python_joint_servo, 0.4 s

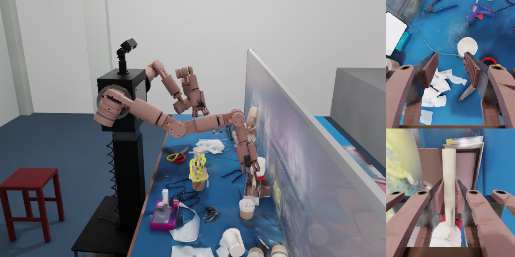R joints -28 76 88 -40 15 86 101, 645 -328 93, 29 -3 -96, -95 9 -29, 17. L joints -128 -96 130 -134 -29 123 -24, 370 136 205, 26 -43 -87, -87 -50 -1, 40. Camera 510 -1775 870, -10 93 -34, 99 10 0
right.servo_j([-0.481, 1.322, 1.534, -0.698, 0.256, 1.495, 1.763])
right.gripper.move(0.017)
left.servo_j([-2.226, -1.673, 2.277, -2.336, -0.511, 2.138, -0.419])
left.gripper.move(0.040)

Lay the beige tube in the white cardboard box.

right.servo_j([-0.529, 1.322, 1.539, -0.666, 0.264, 1.416, 1.741])
right.gripper.move(0.013)
left.gripper.move(0.042)
